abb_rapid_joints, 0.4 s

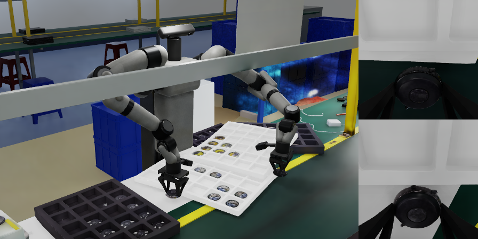R joints -55 79 -98 -132 -18 36 -41, 265 -221 36, -1 0 -100, 97 24 -1, 53. L joints -30 53 -38 -102 -45 -48 -75, 458 199 51, -1 -1 -100, -24 97 -1, 52. Torso joints 669. Base. Camera 1288 -1142 833, -69 64 -34, 68 73 0
T_ROB_R: MoveAbsJ [-55.3,78.7,-98.5,-132.0,-17.9,35.5,-41.4], vmax, fine, tool0;
T_ROB_R: g_MoveTo 52.7;
T_ROB_L: MoveAbsJ [-30.2,52.9,-37.8,-101.6,-44.9,-47.8,-74.8], vmax, fine, tool0;
T_ROB_L: g_MoveTo 52.2;
Set_torso [669.4];
Set_base [0.0,0.0,0.0];

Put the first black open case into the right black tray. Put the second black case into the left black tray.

T_ROB_R: MoveAbsJ [-63.4,86.7,-99.2,-138.4,-17.6,30.8,-47.8], vmax, fine, tool0;
T_ROB_R: g_MoveTo 46.1;
T_ROB_L: MoveAbsJ [-35.4,61.2,-38.2,-107.6,-34.5,-44.6,-77.8], vmax, fine, tool0;
T_ROB_L: g_MoveTo 45.6;
Set_base [-0.2,0.0,0.0];
